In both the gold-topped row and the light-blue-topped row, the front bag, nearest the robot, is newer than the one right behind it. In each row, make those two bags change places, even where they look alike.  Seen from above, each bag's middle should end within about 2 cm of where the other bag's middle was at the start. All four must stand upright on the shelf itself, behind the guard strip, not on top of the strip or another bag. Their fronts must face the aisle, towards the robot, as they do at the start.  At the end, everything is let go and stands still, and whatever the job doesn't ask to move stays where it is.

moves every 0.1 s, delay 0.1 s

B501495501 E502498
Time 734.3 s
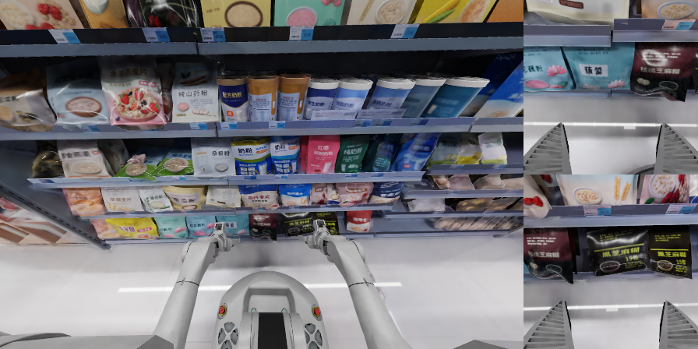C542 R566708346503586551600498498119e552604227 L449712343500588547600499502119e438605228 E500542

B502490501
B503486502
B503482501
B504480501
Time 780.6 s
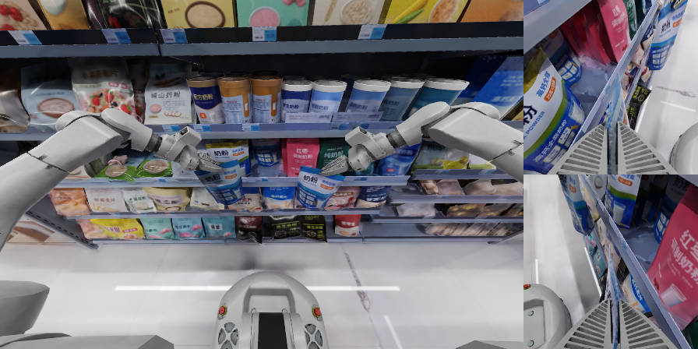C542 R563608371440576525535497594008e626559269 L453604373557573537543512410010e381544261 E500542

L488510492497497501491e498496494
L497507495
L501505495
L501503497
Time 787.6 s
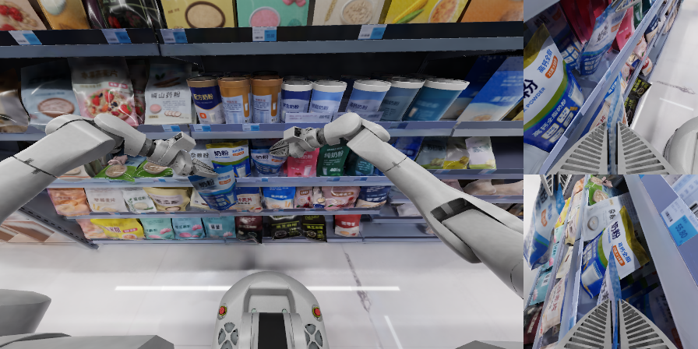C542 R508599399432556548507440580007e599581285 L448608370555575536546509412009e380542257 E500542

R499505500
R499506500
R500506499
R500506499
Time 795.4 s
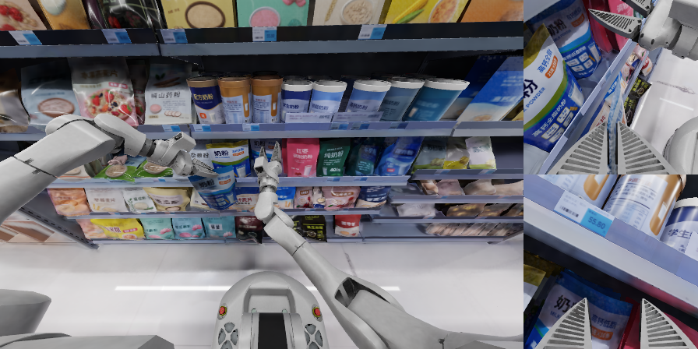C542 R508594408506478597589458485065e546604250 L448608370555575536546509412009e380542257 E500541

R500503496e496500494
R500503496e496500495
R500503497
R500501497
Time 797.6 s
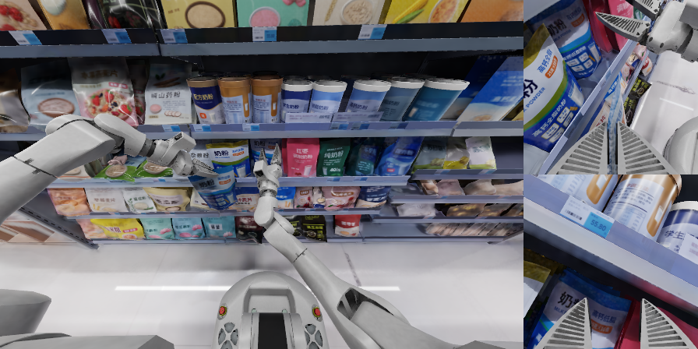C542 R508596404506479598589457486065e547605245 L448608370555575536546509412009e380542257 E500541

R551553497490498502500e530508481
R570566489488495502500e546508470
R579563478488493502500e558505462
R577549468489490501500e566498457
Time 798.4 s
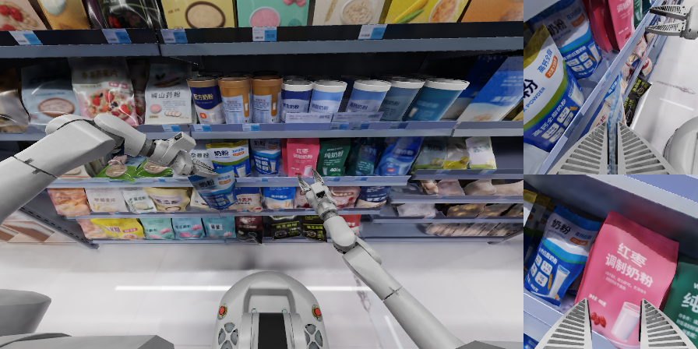C542 R554623388482504598589459518065e584603222 L448608370555575536546509412009e380542257 E500541

R495480467498484498500e541476481
R493486478499489499500e525484489
R495494490500495500500e510493495
R499497498
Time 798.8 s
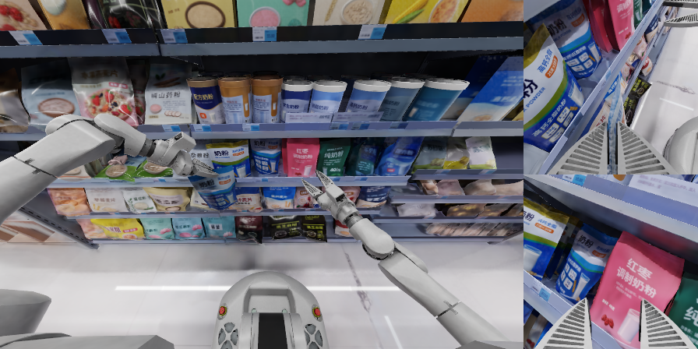C542 R553618378465507593584457534065e598595215 L448608370555575536546509412009e380542257 E500541

R501497500
R501497500
R501497500
R502497501
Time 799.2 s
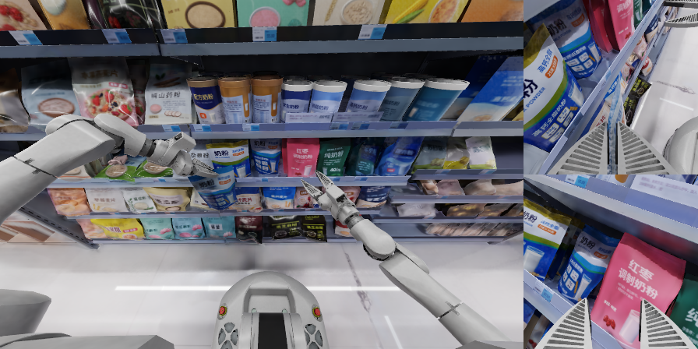C542 R553617377464507593583457535065e599595215 L448608370555575536546509412009e380542257 E500541

hold
hold
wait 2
L505500501500501501492e501502504
L521501504502504502492e503509512
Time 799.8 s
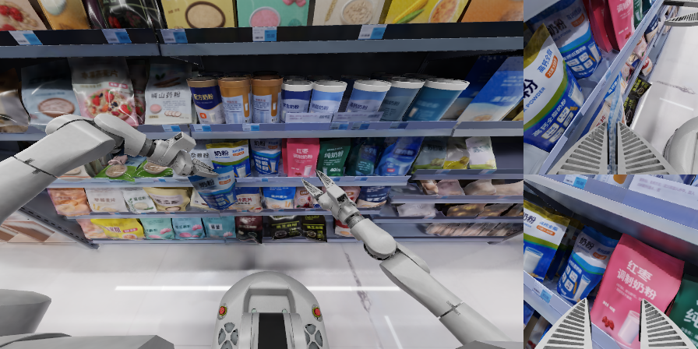C542 R553617377464506593584458535065e599595215 L449608370555575536546509412009e380543258 E500541

L544496510506508503492e507516522
L568486515511512504492e513521534
L586471519516516506492e519520544
L597456518520518506492e524513552
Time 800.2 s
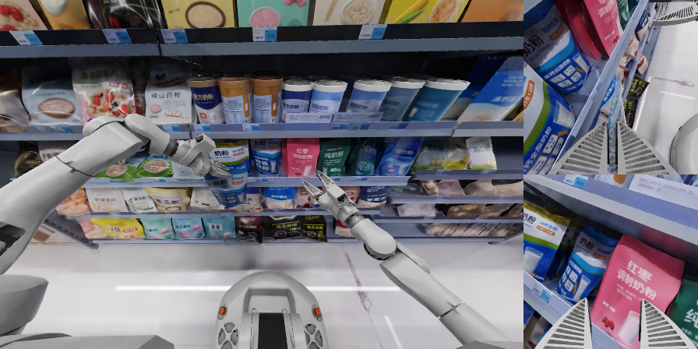C542 R553617377464506593584458535065e599595215 L468609373554576535533519408009e384549268 E500541

L600442513522518505492e528504553
L591438507522516505492e528497550
L573443502519513504492e525493541
L546459501513508502492e516493525
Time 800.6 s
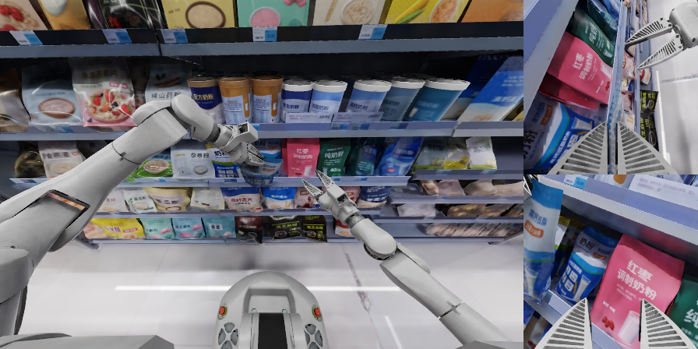C542 R553617377464506593584458535065e599595215 L504593375557571542509545411009e394552286 E500541

L519479501507503500492e507496510
L504492502
L499498502
hold
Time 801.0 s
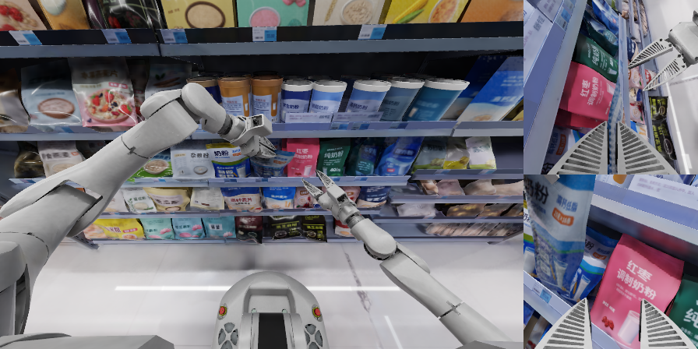C542 R553617377464506593584458535065e599595215 L512585375559568545504553415009e397550292 E500541

hold
L499499501
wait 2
L500500507
L500500513
L501499516
L501498516
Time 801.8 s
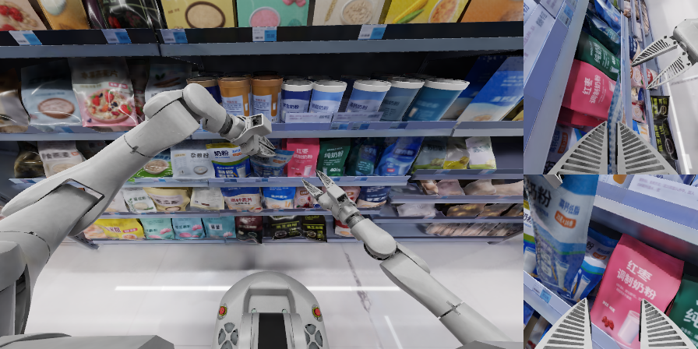C542 R553617377464506593584458535065e599595215 L512586378558567545505553415009e398550292 E500541

L501499516
L501500516
L501499511e503492506
L501500511e503491506
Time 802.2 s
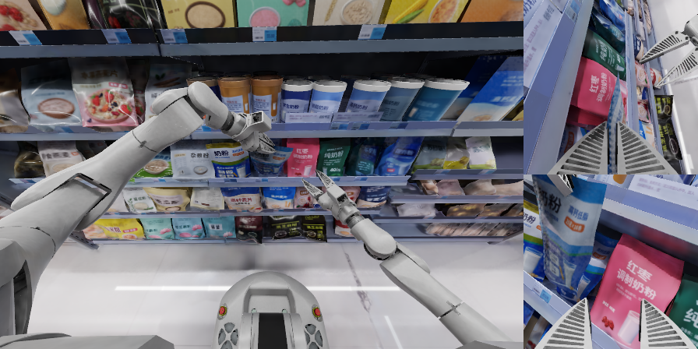C542 R553617377464506593584458535065e599595215 L512586384558567545505553415009e400549295 E500541

L501500514
L501500516
L502500515
L501500515
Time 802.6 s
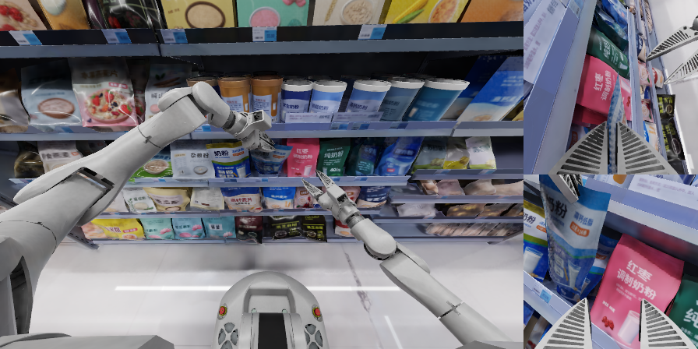C542 R553617377464506593584458535065e599595215 L512587389558567545505552415009e401547297 E500541

L501501512
L502505508
L501509506
L501511505
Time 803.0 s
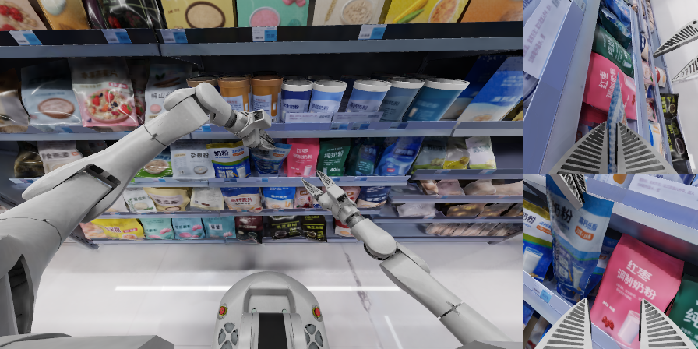C542 R553617377464506593584458535065e599595215 L512588393559567545505553415009e402547298 E500541

L501512504
L501511503
L501508502
L501507501
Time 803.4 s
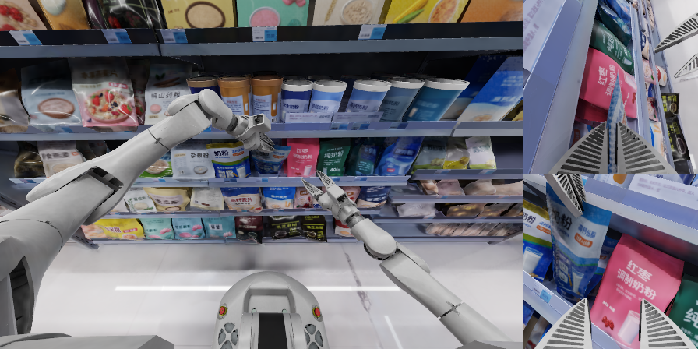C542 R553617377464506593584458535065e599595215 L512592395559567545505553415009e403549298 E500541

L501508500
L501509499
L500508499
L500507500
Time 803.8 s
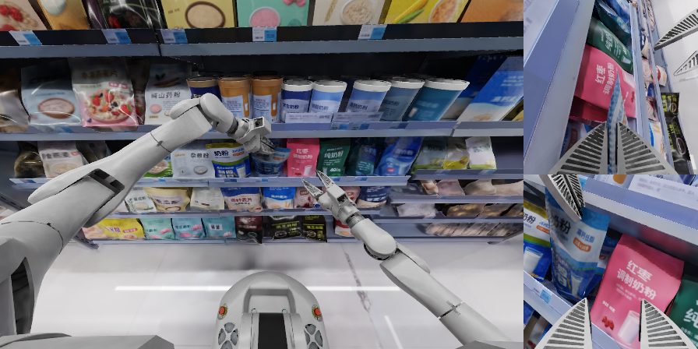C542 R553617377464506593584458535065e599595215 L512594395559567545505553415009e403550298 E500541

L500507500
L500507500
L500506500
L500505500
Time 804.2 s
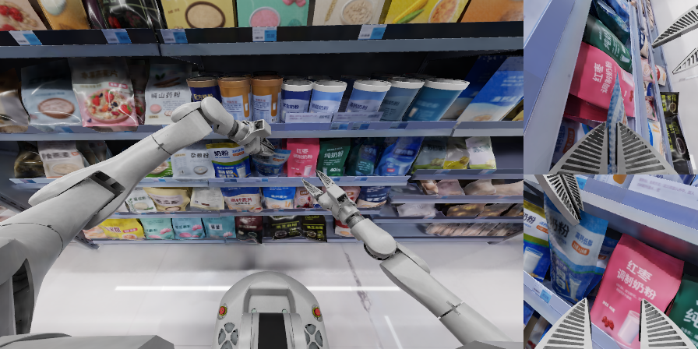C542 R553617377464506593584458535065e599595215 L512596395559567545505553415009e403551297 E500541

L500505500
L500504500
L500504500
L499504500
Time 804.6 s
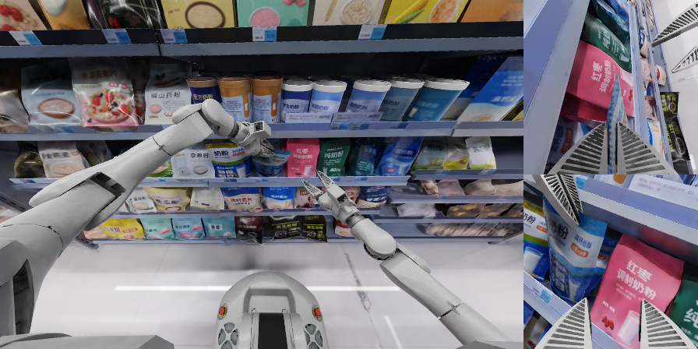C542 R553617377464506593584458535065e599595215 L512597395559567545505553415009e403551297 E500541

L499505500
L500505500
L500504500
L500504500
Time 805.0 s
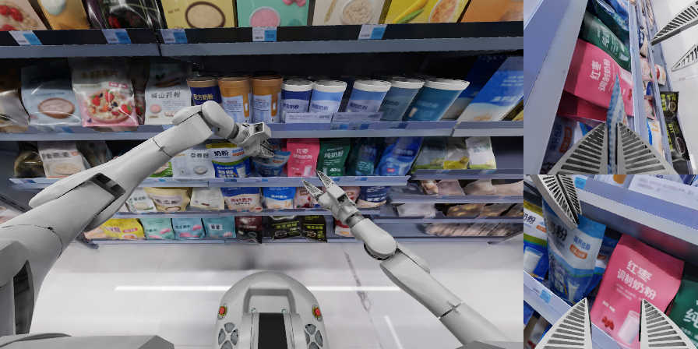C542 R553617377464506593584458535065e599595215 L512598395559567545505553415009e403552297 E500541

L500504500
L500504500
L500504500
L500505500
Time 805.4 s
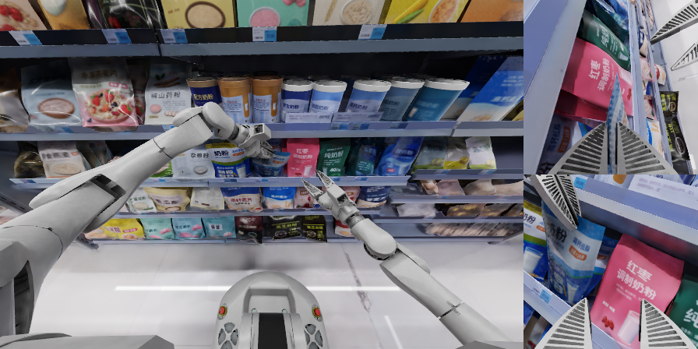C542 R553617377464506593584458535065e599595215 L512599395559567545505553415009e403552297 E500541

L500504500
L500502500
hold
hold
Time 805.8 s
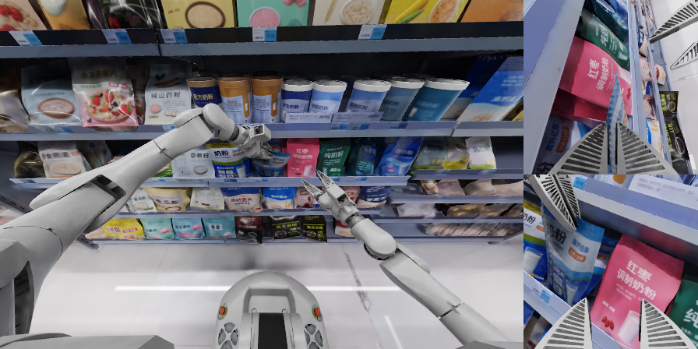C542 R553617377464506593584458535065e599595215 L512600395559567545505553415009e403552297 E500541

hold
L500502500
L500503500
L500503500
L499503500
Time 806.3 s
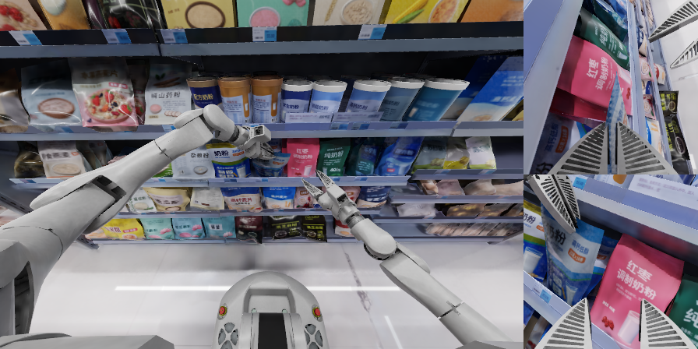C542 R553617377464506593584458535065e599595215 L512601395559567545504553415009e403553297 E500541

L500502500
L500503500
L500503500
L500500500
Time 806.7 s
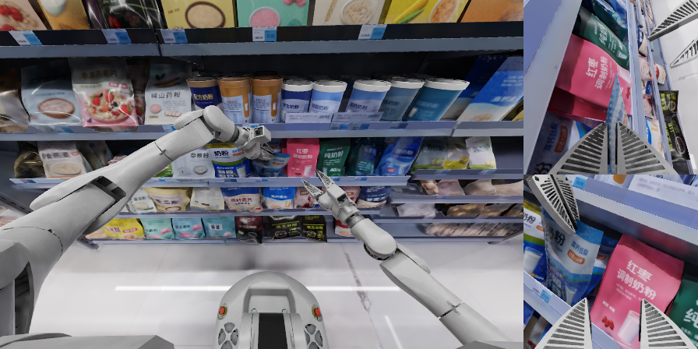C542 R553617377464506593584458535065e599595215 L512601395559567545504553415009e403553296 E500541

hold
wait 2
L499497500499499500492
L498493501497499500492
L497494501496499500492
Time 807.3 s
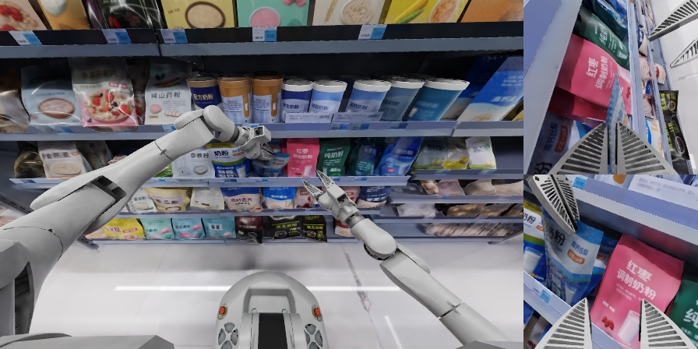C542 R553617377464506593584458535065e599595215 L512601395558568545505552415009e403553297 E500541

L496495502495498500492
L498500501497498500492
L500502501
L501503499
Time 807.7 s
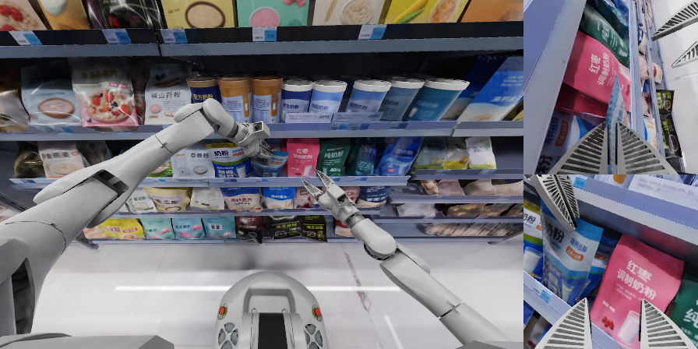C542 R553617377464506593584458535065e599595215 L511600396557570543506549413009e404551298 E500541

L501502498
L501498502502501500514
L500495505504501500513
L500494505510500500520
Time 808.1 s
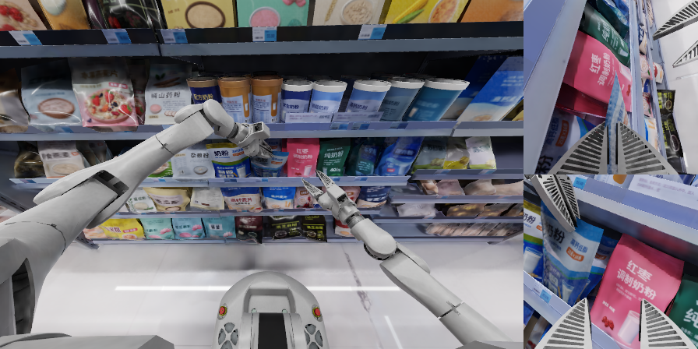C542 R553617377464506593584458535065e599595215 L511600396557569544506550414014e404551298 E500541

L500495502515500500510
L501499498517500500510
L500500497517499500506
L500501496516498499507
